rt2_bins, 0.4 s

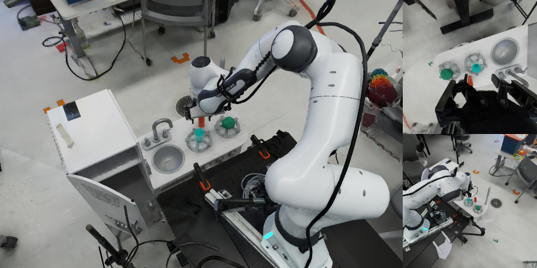R 595 0 197, -1 0 -100, 25 97 0, 72. Camera -112 362 1240, 51 -26 -82, -45 -89 0

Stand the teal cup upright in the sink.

0 131 126 112 127 128 126 45
